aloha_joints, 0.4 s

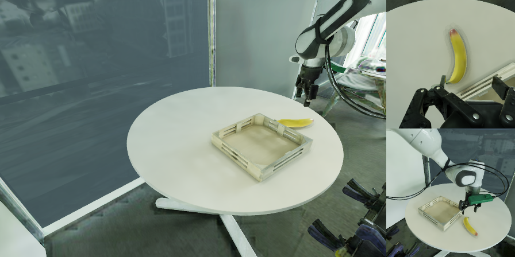R joints -21 40 -8 -96 7 135 -81, 602 -317 137, -1 0 -100, -77 63 0, 87. Camera 231 554 563, 68 -48 -56, -60 -80 -4
[-0.367, 0.702, -0.136, -1.675, 0.124, 2.359, -1.411, 0.99]

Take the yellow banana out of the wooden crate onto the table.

[-0.367, 0.709, -0.137, -1.666, 0.124, 2.357, -1.411, 1.00]
